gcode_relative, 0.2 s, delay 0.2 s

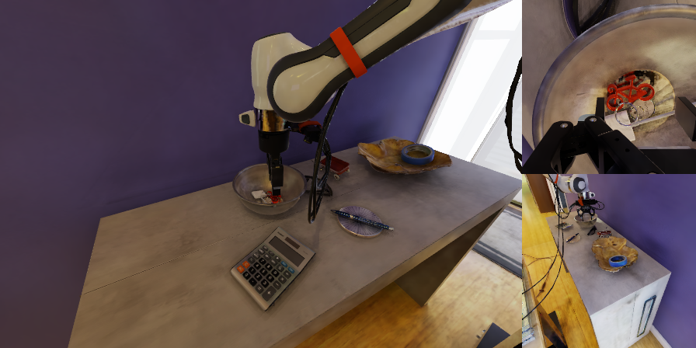R 604 457 52, -3 -2 -100, -89 45 1, 67. Camera 221 715 382, 74 -41 -53, -50 -86 -2

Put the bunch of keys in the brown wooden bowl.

G91 G1 X0.1 Y0.1 Z-8.0 A0.0 B0.2 C-0.2 S67.1
